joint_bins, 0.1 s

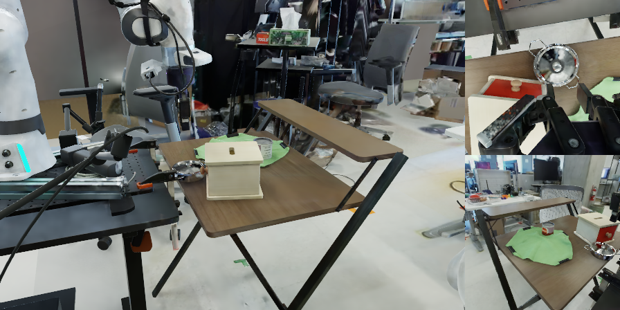R joints 2 -2 -6 -155 0 156 2, 419 -24 167, 4 1 -100, 10 99 2, 36. Camera 213 -1038 486, 30 88 -37, 95 -32 0

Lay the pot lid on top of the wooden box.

128 132 128 129 127 130 130 104
